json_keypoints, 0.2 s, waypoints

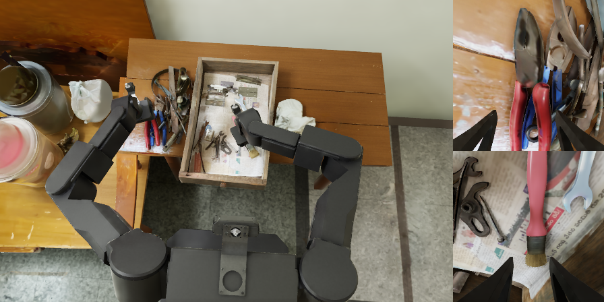R 449 -43 73, -4 -7 -100, 48 -88 4, 38. L 521 336 55, 19 -16 -97, 25 -95 21, 62. Camera 17 23 1231, 32 1 -95, 6 -100 1
{"right": {"points": [453.5, -35.1, 192.3, 435.2, -17.5, 71.5, 463.1, -68.5, 73.9]}, "left": {"points": [498.3, 355.4, 171.4, 531.2, 296.9, 63.8, 510.8, 374.9, 46.7]}}

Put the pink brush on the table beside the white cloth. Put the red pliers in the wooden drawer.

{"right": {"points": [451.5, -38.8, 188.1, 434.3, -25.2, 66.5, 463.0, -76.6, 71.0]}, "left": {"points": [498.4, 355.6, 171.6, 531.5, 296.3, 64.1, 510.6, 375.8, 46.6]}}
